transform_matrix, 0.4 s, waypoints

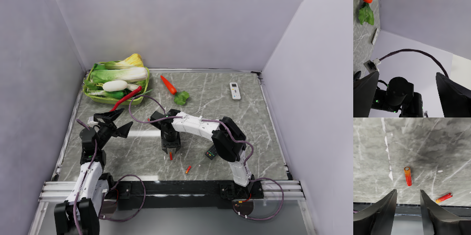R 185 22 50, 3 0 -100, 8 -100 0, 38. L 278 229 208, 91 -42 -7, 20 27 94, 89. Camera -181 20 953, 52 -3 -85, -1 -100 2
right matrix: 0.996 0.082 0.026 0.185 0.082 -0.997 0.005 0.022 0.026 -0.003 -1.000 0.050; gripper: 0.038
left matrix: 0.375 0.197 0.906 0.278 0.869 0.265 -0.418 0.229 -0.323 0.944 -0.072 0.208; gripper: 0.089

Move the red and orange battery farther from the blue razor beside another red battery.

right matrix: 0.991 0.134 0.005 0.178 0.134 -0.991 0.005 0.024 0.005 -0.004 -1.000 0.012
left matrix: 0.375 0.199 0.906 0.278 0.869 0.265 -0.418 0.229 -0.323 0.944 -0.074 0.208
